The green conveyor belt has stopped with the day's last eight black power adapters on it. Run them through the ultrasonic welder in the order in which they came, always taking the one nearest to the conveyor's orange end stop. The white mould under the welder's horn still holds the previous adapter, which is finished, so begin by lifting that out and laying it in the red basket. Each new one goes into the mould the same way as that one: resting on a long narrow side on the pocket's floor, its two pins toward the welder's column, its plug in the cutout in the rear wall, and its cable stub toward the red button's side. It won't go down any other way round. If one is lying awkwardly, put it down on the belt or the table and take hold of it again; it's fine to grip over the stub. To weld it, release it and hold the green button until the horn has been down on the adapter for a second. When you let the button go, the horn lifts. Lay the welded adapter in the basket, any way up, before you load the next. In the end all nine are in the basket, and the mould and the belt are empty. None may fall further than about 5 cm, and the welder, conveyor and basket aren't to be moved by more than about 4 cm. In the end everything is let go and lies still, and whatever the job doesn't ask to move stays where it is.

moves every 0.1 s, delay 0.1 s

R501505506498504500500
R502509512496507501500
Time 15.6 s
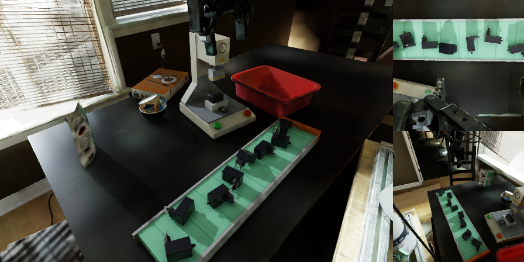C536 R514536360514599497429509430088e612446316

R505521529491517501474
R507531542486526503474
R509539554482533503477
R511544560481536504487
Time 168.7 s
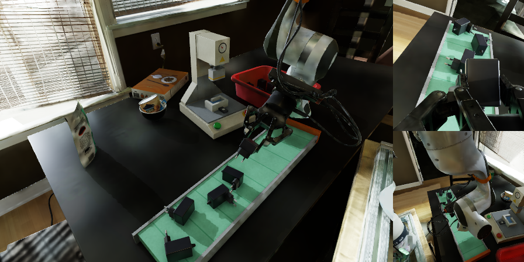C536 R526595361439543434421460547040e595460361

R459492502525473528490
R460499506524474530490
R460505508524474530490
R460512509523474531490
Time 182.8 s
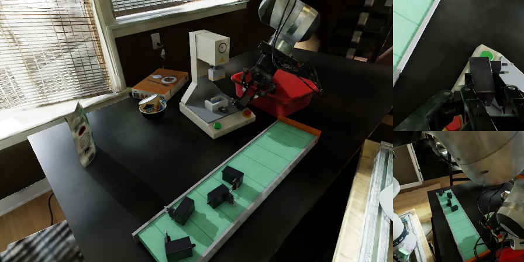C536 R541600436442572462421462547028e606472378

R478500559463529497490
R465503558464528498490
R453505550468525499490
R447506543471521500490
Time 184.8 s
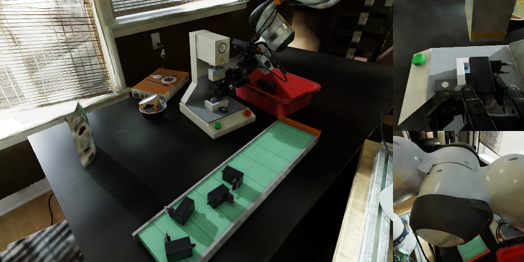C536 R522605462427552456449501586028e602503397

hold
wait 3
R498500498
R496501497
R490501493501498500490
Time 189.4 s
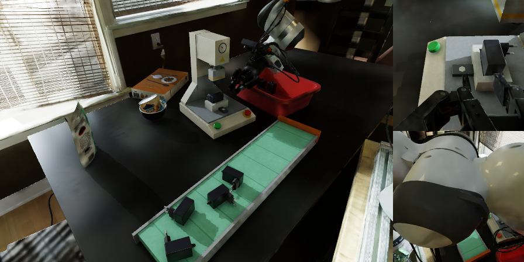C536 R535604456430557457447499585025e606492392

R530484402510499482475
R515494398512499479484
R489515410513499478493
R468531425514499478500
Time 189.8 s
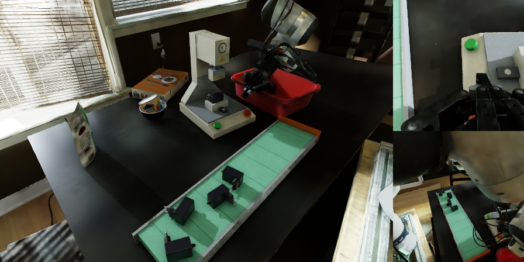C536 R538604434442572462445500584000e602474380

R454535449511501481500
R447534469508502485500
R455526487505503490500
R464523500503503493500
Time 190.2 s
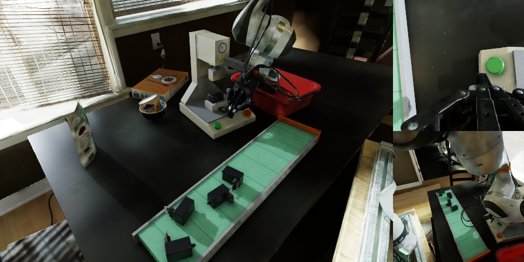C536 R518616420456585471444499583000e590472374

R479522508501503496500
R490522512500503497500
R498523512499502498500
R500523510
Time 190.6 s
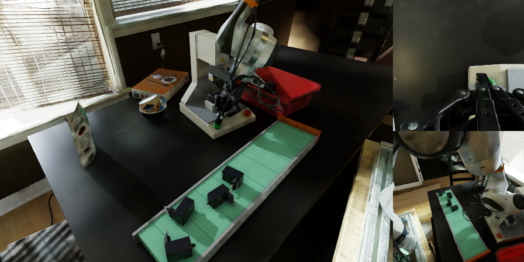C536 R513622423457586473445499583000e586476377

R500520508
R501518507
R501514506
R501514506
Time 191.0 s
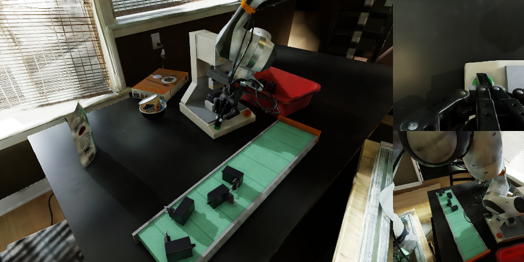C536 R513623423457586472445499583000e585479378

R501514506
R501514506
R501514506
R501514506
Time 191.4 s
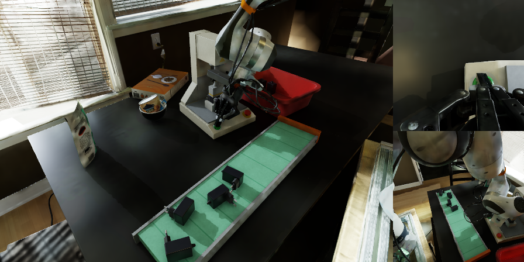C536 R513623423457586472445499583000e585479378

R501514506
R501514506
R501514506
R501514506
R501514506
R501514506
R501514506
R501514506
R501514506
R501514506
R501514506
R501514506
R501514506
R501514506
R501514506
R501514506
R501514506
R501514506
R501514506
R502509504
R503505503
R507492499
R510480495
R524466494497501503500
R539454492494501507500
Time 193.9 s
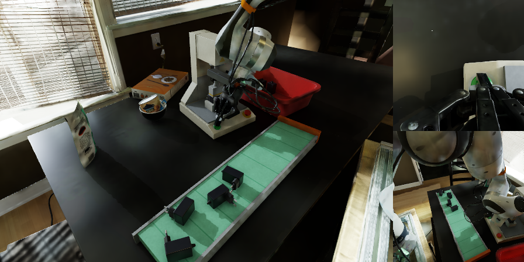C536 R513621424457586473445499583000e587477378

R564447494491501510540
R581444497490501513540
R579444514491501514540
R569445529491501514540
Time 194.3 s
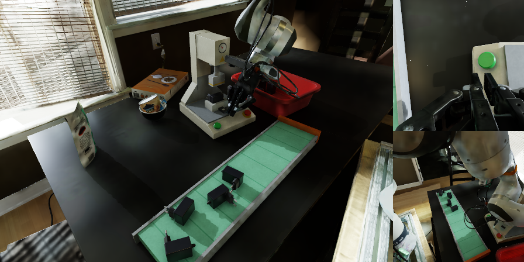C536 R535607429447577465446500584025e599472377

R536457547492501512540
R507469560493499510533
R477489563494498508524
R459507563494498506516
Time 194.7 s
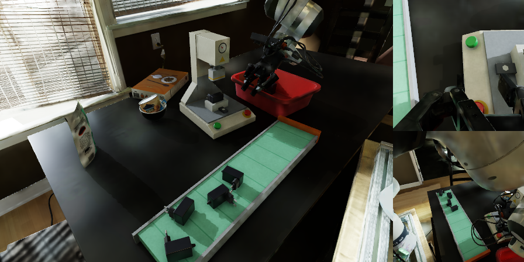C536 R541596445438570464447497585055e605475380

R451522553493498504507
R449529544493498503500
R456529528494498501500
R463526516495499500500
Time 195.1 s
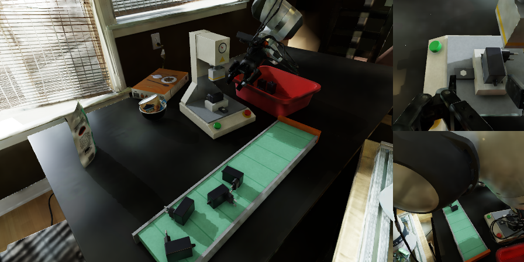C536 R526603459435566461446497584063e601489390

R473521504496499499500
R479517496496500499500
R486511494497500499500
R491507495
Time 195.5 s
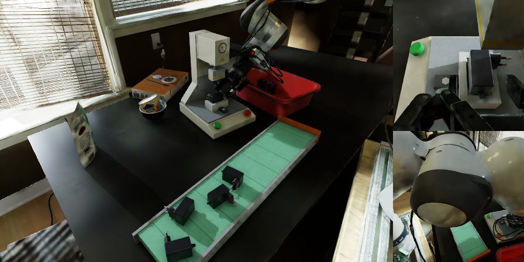C536 R518610459435564459445498583063e598498394

R495502498
R498499500
R499498500
hold
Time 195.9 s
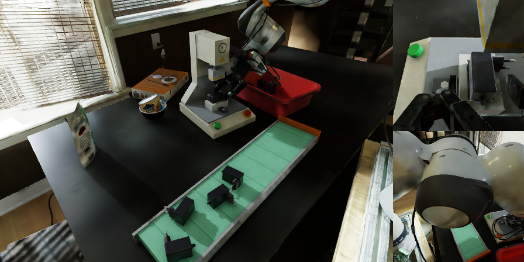C536 R517611459435564459445498583063e597500394

hold
hold
R501500499500500498460
R501500499500500499460
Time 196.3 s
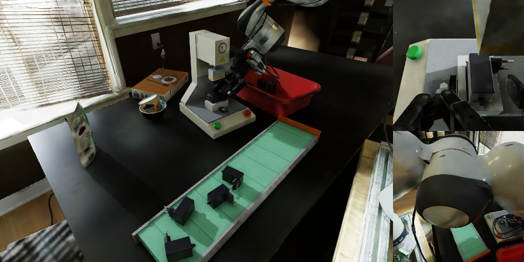C536 R517611459435564458446500584059e597500394

R501499499500500499460
R501499499500500499460
R501499499500500500460
R501499499500500500468
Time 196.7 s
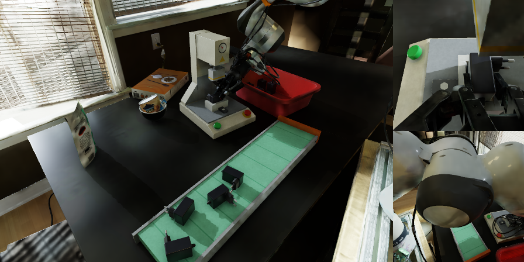C536 R517611459436564458446500584028e597500394

R501499499500500500472
R501499499500500500472
R501499499500500500472
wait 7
R501497499
R501495499
R501489499
R501484499
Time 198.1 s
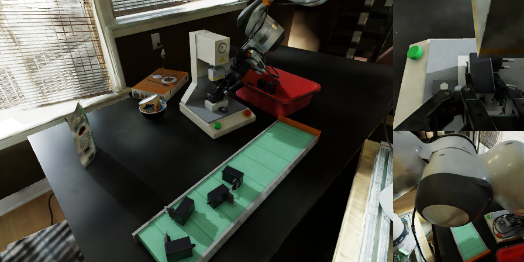C536 R517610459436564459446500584028e597499394

R508479499
R515476498500500499490
R540474498500499496490
R563472497499499493490
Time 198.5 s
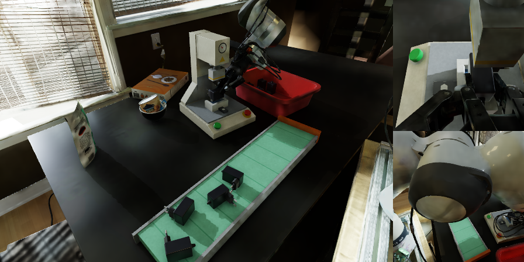C536 R519605460437566460446499584028e598494392

R579463502500499488490
R585455506501499483490
R581447510504499476490
R574443511506499472490
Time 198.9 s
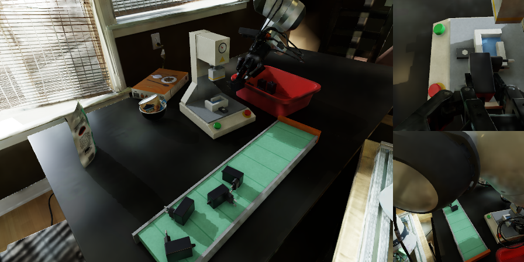C536 R545594464449577462446506584028e602484387

R566447510510499467490
R561453508513499464490
R553472505517499463490
R548489504520498464490
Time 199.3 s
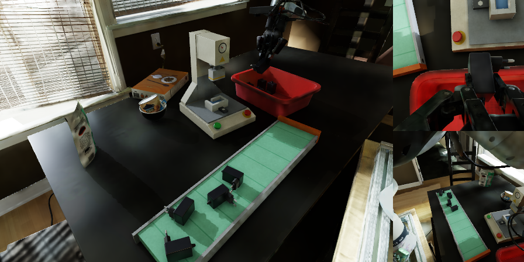C536 R569577471486596477450513585028e600471376

R538520502524497467490
R531544500525495470490
R519567497523494476490
R510580495521493482490
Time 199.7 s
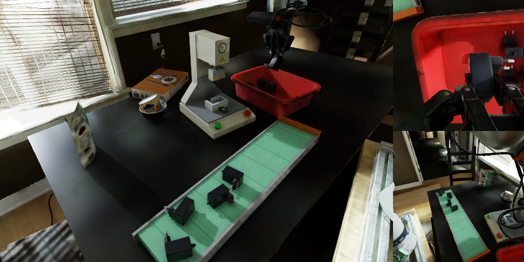C536 R578588473517598503450506586028e594467371

R504576497515494488490
R501569501511495492490
R500553507506496495490
R500541512504497497490
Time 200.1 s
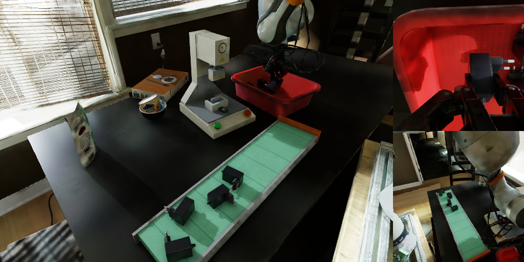C536 R579606470524596515447500585028e589470372

R499533515502498498490
R498529516501498498490
R497529517
R496530517
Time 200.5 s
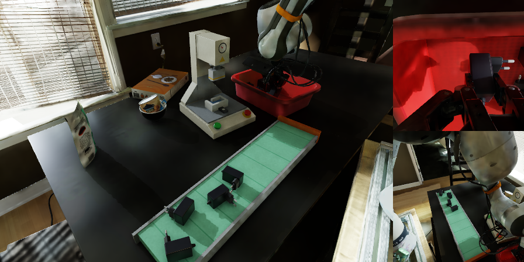C536 R579614471525596516446500584028e586475375

R496530517
R497528516
R497523515
R497519513
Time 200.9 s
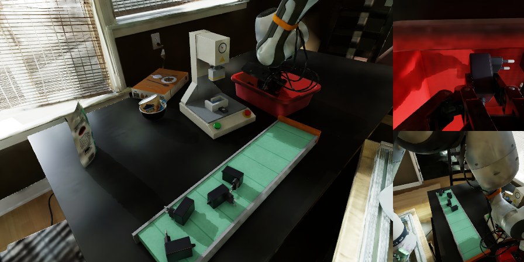C536 R579620473525595516446500584028e585479378

R497514512
R497511511
R497510510
R497509509
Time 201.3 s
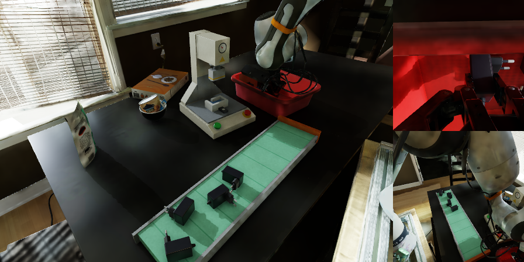C536 R578621474525595517446500584028e584481379

R498509508
R499508505
R500505503
hold
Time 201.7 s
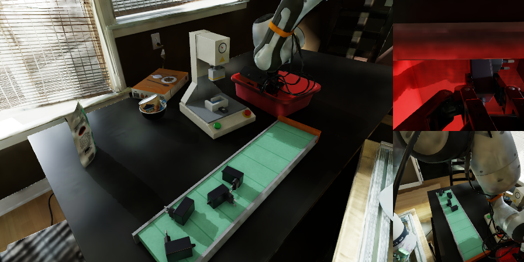C536 R578623476526595517445500583028e583483381

hold
R501498498
R501498497
R500498497
R500498497
R500498497
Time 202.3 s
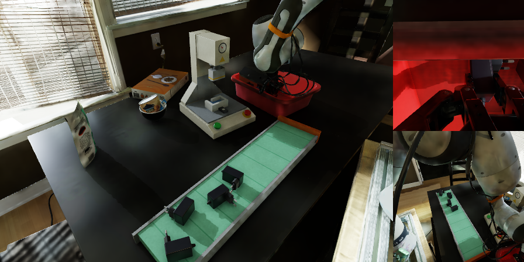C536 R578623476526595517445500584028e583484381

R500498497
R499498498
R499498498
R499498498
R499498498
R499498498
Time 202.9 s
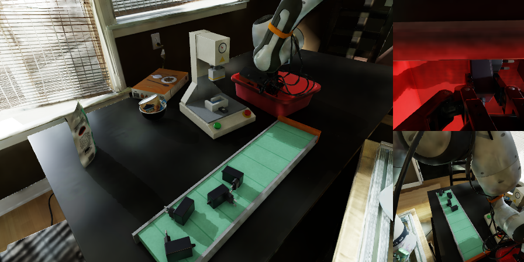C536 R578623476526595517445500584028e583484381

R499498498
R499498498
R500499498
hold
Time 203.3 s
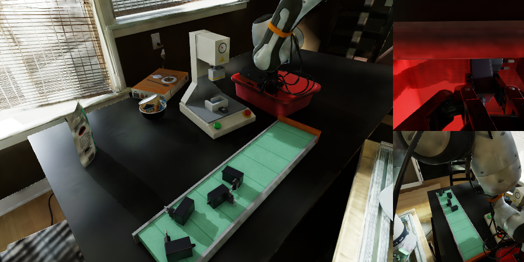C536 R578623476526595517445500584028e583483381

R501501498
R501501498
hold
hold
hold
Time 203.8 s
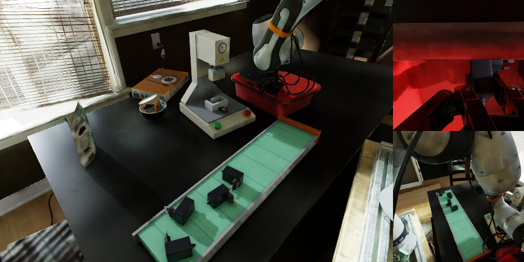C536 R578623476526595516445501584028e583483381

hold
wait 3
R499500502501500500514
R499500503501500500513
R499500503501500500513
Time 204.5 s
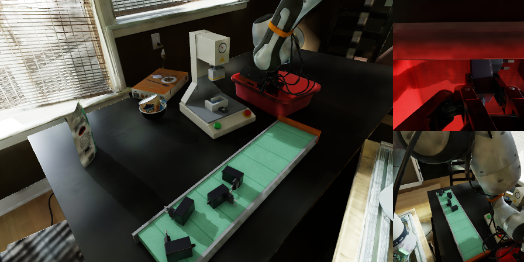C536 R578623476526595516445501584035e583483381

R499500503501500500506
R498495501
R496490500
R494475496500499500500
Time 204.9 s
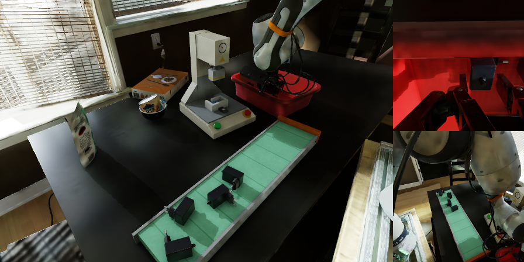C536 R578621476525595517445500584041e584481379

R493462491499498499500
R501445477493492497511
R509432465488486495511
R510430448483479494509
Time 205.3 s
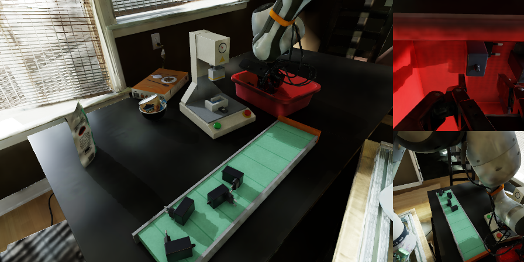C536 R577607472527595513438507578052e587473373

R508432434479474494500
R495448421477471494500
R485462415476470495500
R472480413477470495500
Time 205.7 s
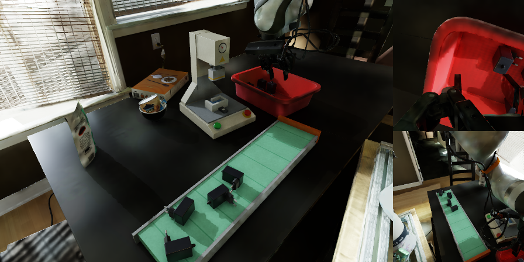C536 R576592453530595501421524556052e591462362

R464493415477471496500
R456505419477472496500
R452512424477473497500
R448518430478474498500
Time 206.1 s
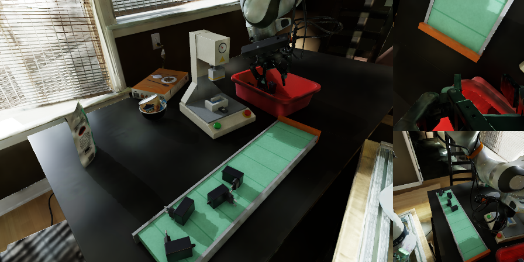C536 R562591426535593487410537522052e591458354

R445522436478474498500
R443528442477474498500
R440532446476475498500
R436536451475475498500
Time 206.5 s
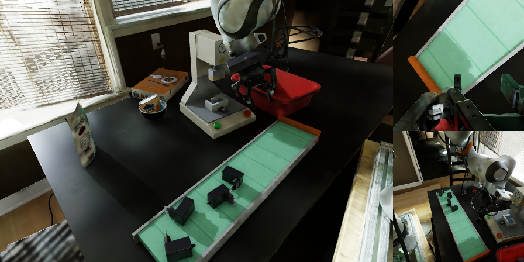C536 R543597400541588475409537481052e582462355

R434538454474475498500
R435538455472474499500
R436537454471474499500
R442533453470474500500
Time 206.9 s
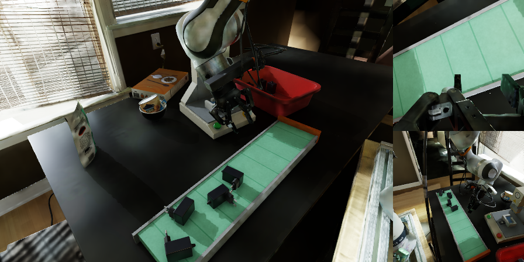C536 R528604384549580465418528450052e572471360

R447530452470475500500
R460522457473478500500
R469517463476482500500
R480512476483488499500
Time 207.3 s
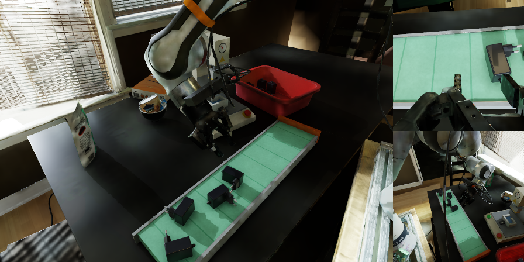C536 R515609365559568456436505423052e561483364

R486509487489492499500
R491508498494496498500
R493507504498499498500
R494507507
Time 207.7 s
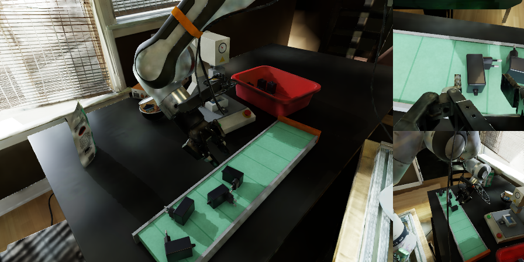C536 R513609361561565455441498419052e559487364

R495508507
R496508507
R496508506501502498500
R497508506501502498500
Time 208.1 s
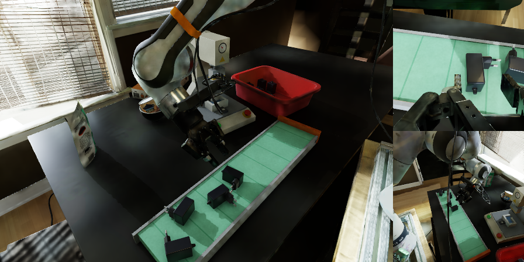C536 R512610362561564454441498419052e558489365

R498507505502501498500
R499504503
R499501501
hold
